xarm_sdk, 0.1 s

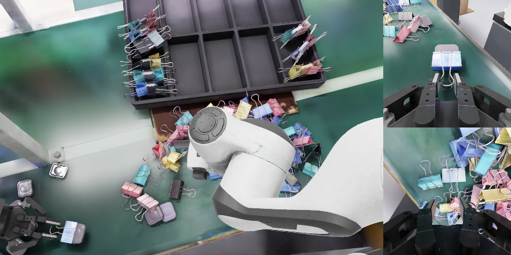R 317 -89 107, -12 -29 -95, 92 -39 0, 38. L 334 412 40, -33 -74 -59, -91 42 -2, 22. Camera 158 89 936, 36 -10 -93, -27 -96 0
right.set_servo_cartesian([316.7, -89.4, 106.6, 179.9, 18.5, 67.2])
right.set_gripper_position(382)
left.set_servo_cartesian([333.7, 411.9, 39.6, -177.8, -54.1, -116.4])
left.set_gripper_position(223)

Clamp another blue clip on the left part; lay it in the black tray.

right.set_servo_cartesian([326.5, -99.6, 101.7, 180.0, 18.4, 68.7])
right.set_gripper_position(384)
left.set_servo_cartesian([333.7, 411.9, 39.4, -177.9, -54.1, -116.3])
left.set_gripper_position(0)
